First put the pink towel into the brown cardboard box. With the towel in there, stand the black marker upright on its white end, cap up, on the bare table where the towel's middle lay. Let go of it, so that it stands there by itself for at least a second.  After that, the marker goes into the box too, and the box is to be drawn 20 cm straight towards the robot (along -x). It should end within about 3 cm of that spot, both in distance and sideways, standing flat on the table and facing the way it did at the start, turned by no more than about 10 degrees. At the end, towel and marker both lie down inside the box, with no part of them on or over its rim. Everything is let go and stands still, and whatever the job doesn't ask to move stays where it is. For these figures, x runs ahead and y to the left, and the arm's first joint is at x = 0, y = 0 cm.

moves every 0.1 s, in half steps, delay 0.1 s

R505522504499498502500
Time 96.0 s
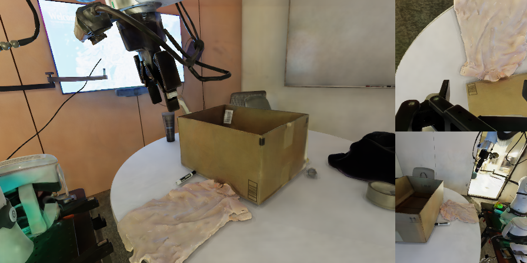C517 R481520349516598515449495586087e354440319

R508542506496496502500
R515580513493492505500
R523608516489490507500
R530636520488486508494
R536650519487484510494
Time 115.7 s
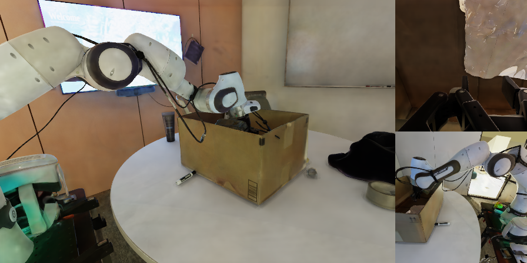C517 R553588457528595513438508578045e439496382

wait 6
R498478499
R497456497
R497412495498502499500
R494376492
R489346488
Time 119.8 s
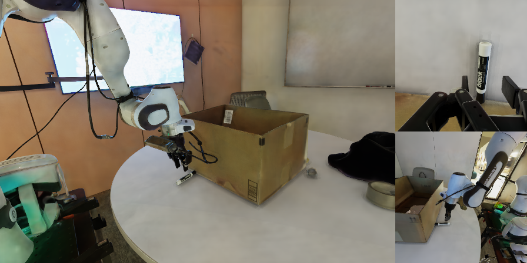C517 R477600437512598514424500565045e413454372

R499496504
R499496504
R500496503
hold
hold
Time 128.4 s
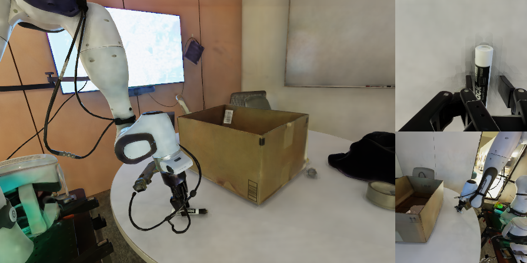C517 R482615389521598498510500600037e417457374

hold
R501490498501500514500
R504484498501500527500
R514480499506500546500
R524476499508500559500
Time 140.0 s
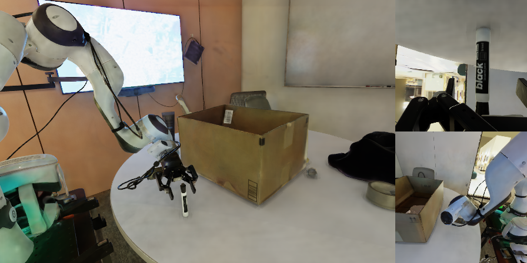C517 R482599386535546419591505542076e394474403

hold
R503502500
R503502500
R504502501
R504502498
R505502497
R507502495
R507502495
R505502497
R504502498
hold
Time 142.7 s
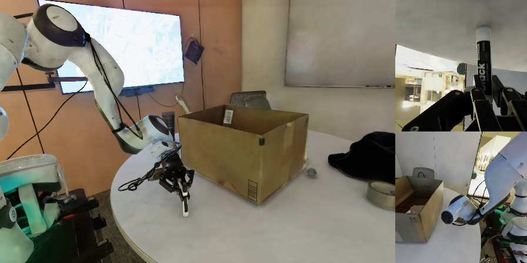C517 R483599385536546419590504543017e394473402

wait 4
R504480508503500503490
R507458516505500507490
R516420531510498510490
R521384541513498516490
R527354549522498521490
R529338553528496523490
R529334553536496525490
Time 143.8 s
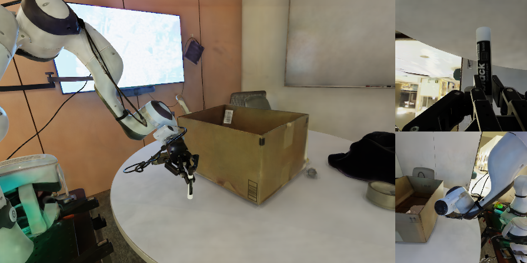C517 R489585393535552423589507545017e394466396

R528336551542494524490
R525342552546494525490
R522348552551492526490
R523352558552492525490
R524356562553490523490
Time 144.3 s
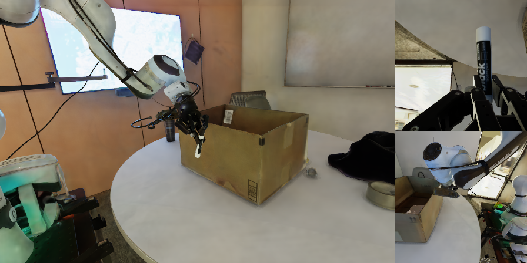C517 R499555404531574441586504551017e396449377

R526364576555490522490
R528372588555490522490
R532390609554492519490
R536404626554492516490
R539432644551494514490
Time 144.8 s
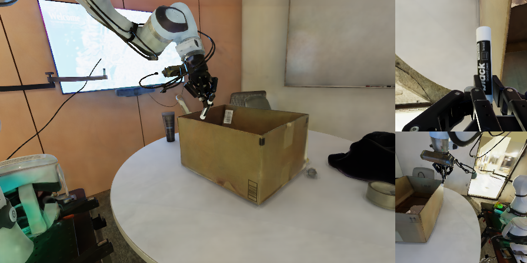C517 R508526421524594478583492555017e398444366

R545454656548496511490
R549486667544500510490
R555510675540502508490
R558544675535502508490
R562568670532502508490
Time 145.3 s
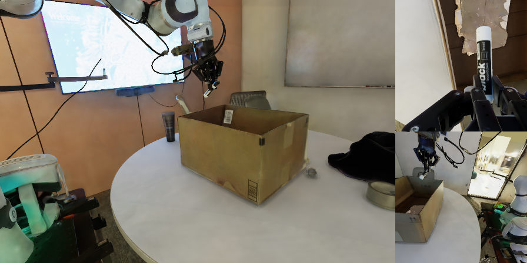C517 R514520449517598508584481551017e405451373

R558604644522500511490
R556630621515498513490
R547654588507494514490
R539664563501492514490
R528670544499492514490
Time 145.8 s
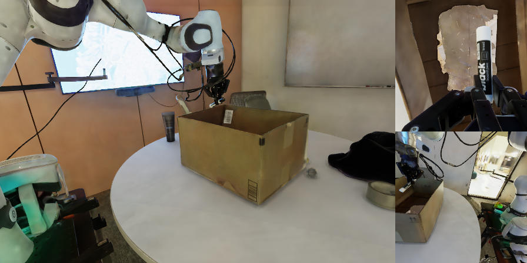C517 R521543467508598516585485551017e418468385

R522668536496492515490
R514666533497492513490
R509666530497494510490
R503658528498494509490
R501648527501496506490
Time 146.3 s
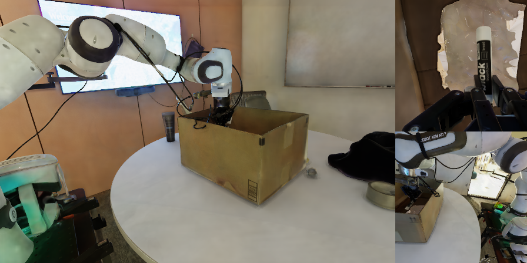C517 R523575469499599511584495554017e428487391

R503626528
R501610527
R500586526
R500572526
R499556523
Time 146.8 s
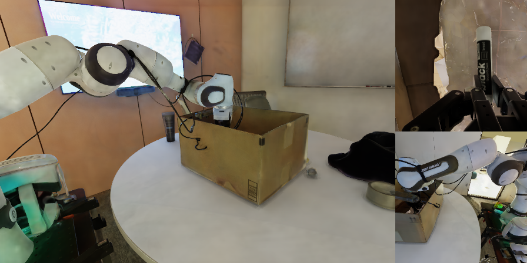C517 R523596470498599510583496555017e431499393

R501546521
R499530520
R500518518
R500510518
R498506519
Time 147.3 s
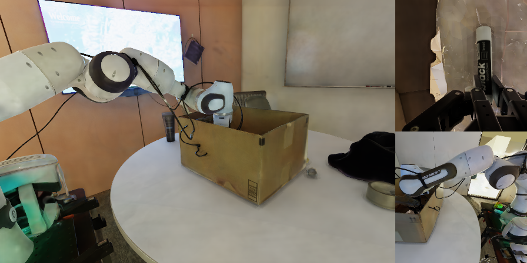C517 R523600470498599510583496555017e432503393

R498508519
R496510517
R497510513
R498508509
R501504506
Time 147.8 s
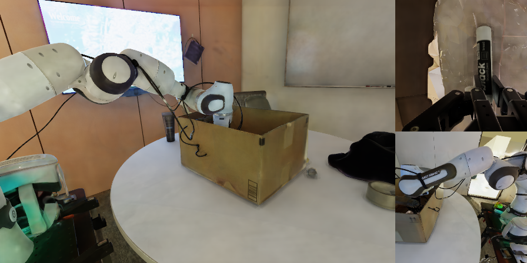C517 R523601472498599512583495555017e432504394

hold
hold
hold
hold
hold
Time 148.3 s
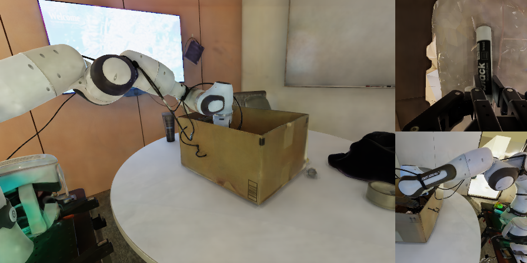C517 R523601473498599513583494555017e432505394

hold
R500500497498500499524
R500500497498500499524
R500500497498500499523
R500500497498500499514
R500500497498500499506
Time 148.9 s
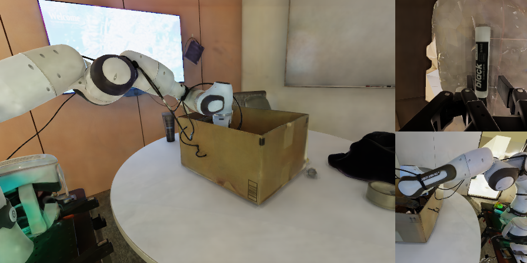C517 R523601473499599512583494556040e432505394

hold
hold
hold
hold
hold
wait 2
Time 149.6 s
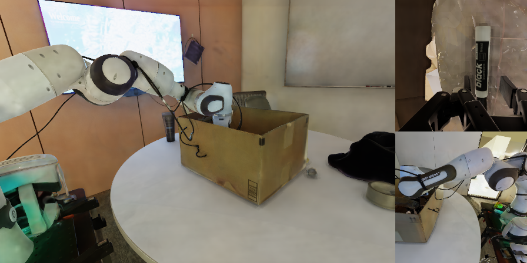C517 R523602473499599512583494556041e431503394

R498474499
R498450499500500503500
R498408499
R497374497501498506500
R489342491499498504500
R486326486
R478322477499496502500
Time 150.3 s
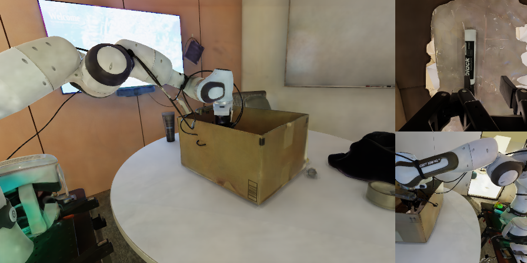C517 R525581474500599515582492556041e430495392

R470326467498496499500
R459332458497496495500
R450336451495494493500
R435346434494492495507
R423354418490492497507
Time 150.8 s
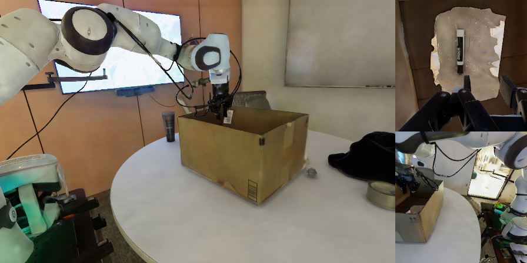C517 R523549471507599516581485557043e422475387

R407392387483490504511
R393426362478488508506
R393474360476486514510
R398508363476486514506
R418540398481488513505
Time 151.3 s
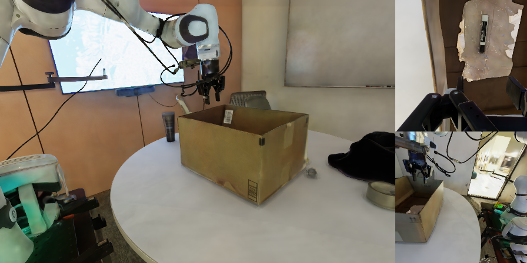C517 R510534451504600505579494562060e411457379

R439558429487490510500
R462554461492492504500
R481544479496494499500
R489522488497494497500
R494504492
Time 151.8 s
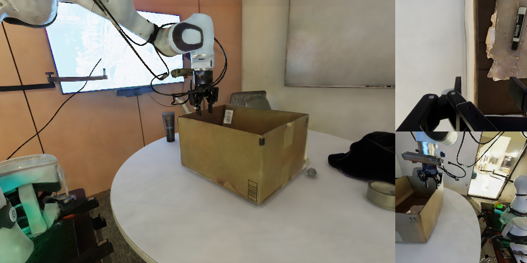C517 R503544443499600500577500563060e407452375

R497492495
R498488496
R498488496
R498490496
R497494497
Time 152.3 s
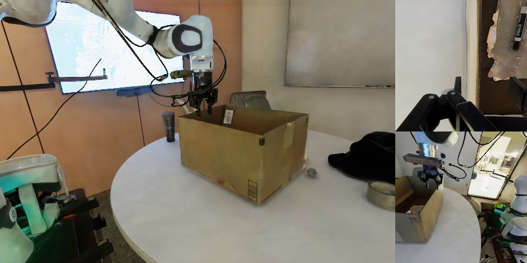C517 R503544443500600499576500565060e407452375

R496498499
hold
hold
hold
hold
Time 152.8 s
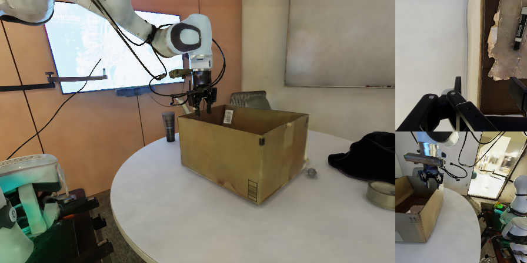C517 R502544443500600499576500565060e406452374

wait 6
R503516500
R503532500
R502558501
R503580503
R503584503
R503578505
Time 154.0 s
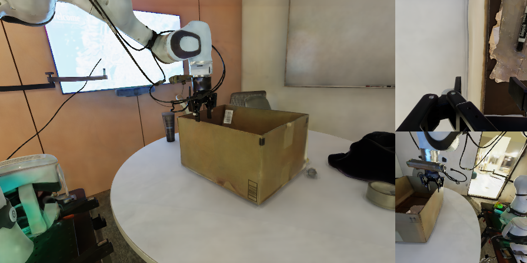C517 R502552442501600499576500565060e407452375

R503560505
R504546508
R504526508505502504460
R502516510505502504460
R502508510505502504460
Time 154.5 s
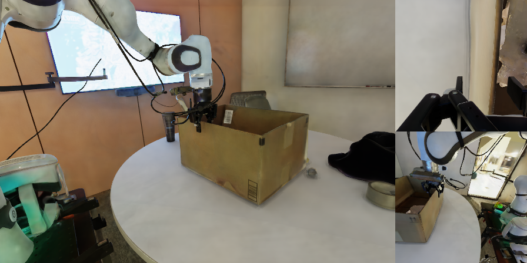C517 R502560441501600497576501565047e408454377

R502506510505502504460
R501506511505500504462
R501506511505500504472
R502506510503500503482
R501506506502500501491
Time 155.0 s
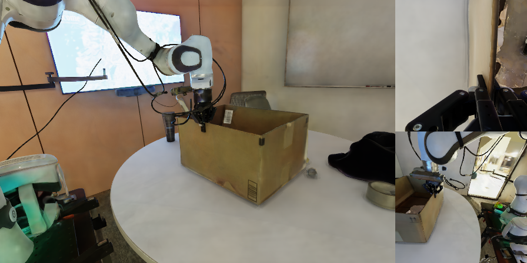C517 R502560442501600499576500565007e409455377

R501506506502500501493
R501506506502500501493
R501506506502500501493
R501506506
R501506506
R501506506
R501506506
R496500502
R491494498
R472492487
R455488476
R428488459
R402488443
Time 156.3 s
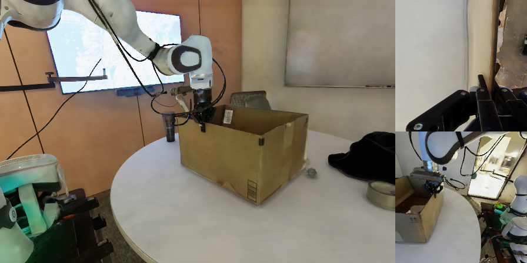C517 R501560441501600501576499565007e407453375

R387488430
R378486422
R374486420
R377486419
R380488419
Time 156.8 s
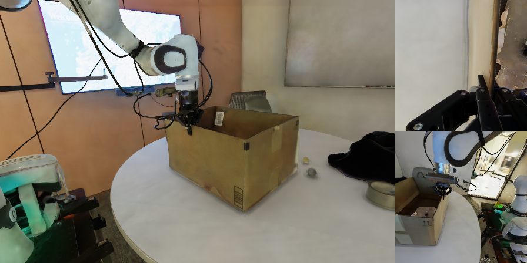C517 R485560432500600501575500566007e399444365

R382488420
R391488425
R398488432
R413490441
R424492450
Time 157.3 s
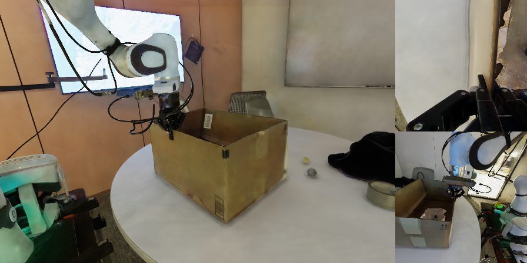C517 R469561421499600500575501566007e392438352

R442496463
R453500472
R465500479
R473500483
R476500485
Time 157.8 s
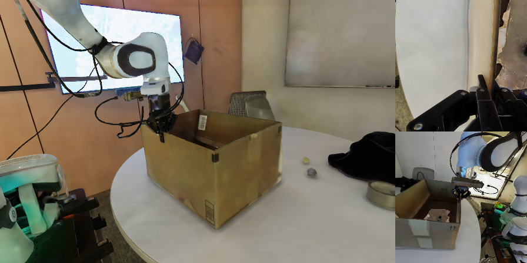C517 R463561418500600501575499566007e389437345

R479500485
R480500486
R480500486
R482500488
R486500491
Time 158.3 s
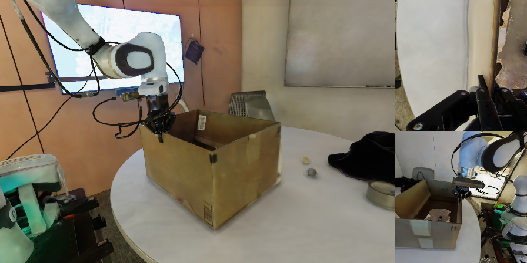C517 R462561417500600501576499565007e388436344

R492500494
hold
hold
hold
hold
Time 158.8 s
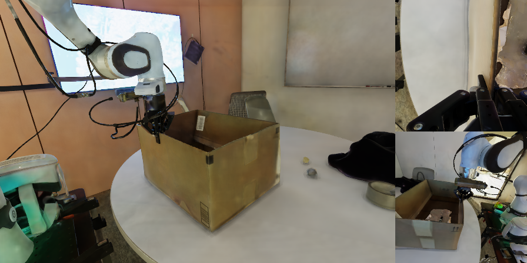C517 R460561416500600500576499565007e387436342

hold
hold
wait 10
R504500501
R503500503
R503500503
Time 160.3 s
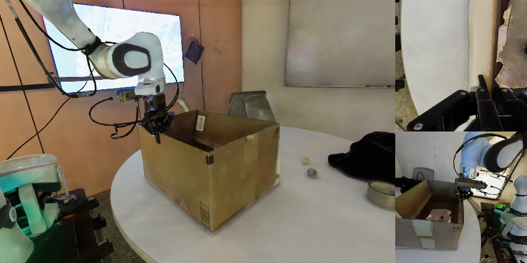C517 R460561416500600500576500565007e387436342

R503500503500500500540
R503500503500500500540
R503500503500500500540
R499502504500500500532
R496502505500498500522
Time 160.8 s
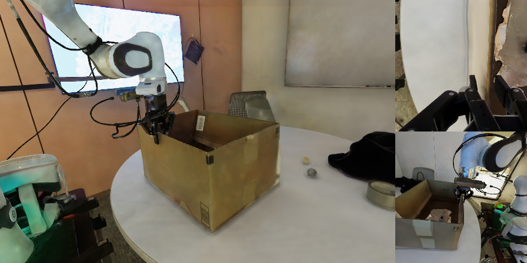C517 R461561416500600500577500564037e388436343

R496500505500498500514
R496500505
R496500505
R496500505
hold
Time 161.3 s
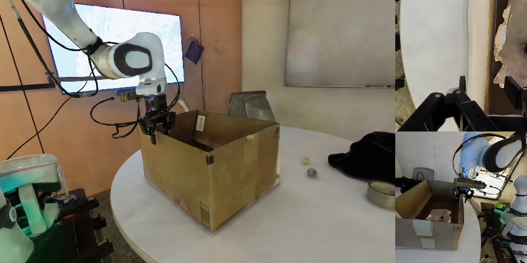C517 R461561416500600499576500565051e388436343

hold
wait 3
R501484498
R501466498
R500436497
R497410497
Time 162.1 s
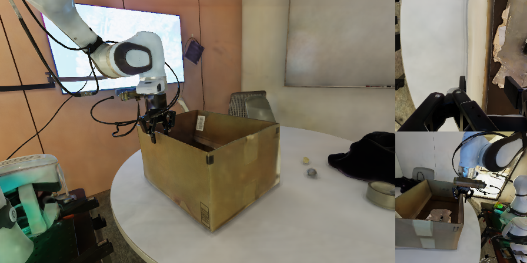C517 R461558417500600499576501565051e387436342

R497394495
R498390490
R499404486
R500420484
R500442484498504496500
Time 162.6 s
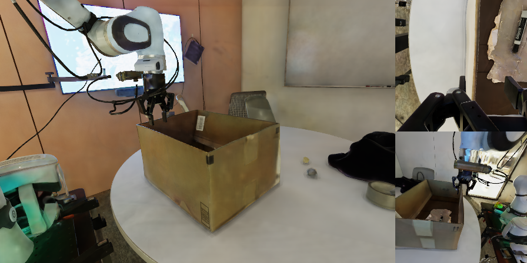C517 R461541418498600501575501566051e384435336

R500458484497504495500
R501476486495504496500
R501486486495506496500
R503492487495506496500
R504494485495506496500
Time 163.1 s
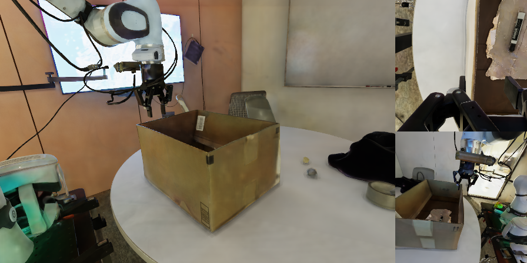C517 R460536418498600501575501566051e383435333

R503494487497506495500
R505494488497506495500
R503494490
R499496492
R498498493
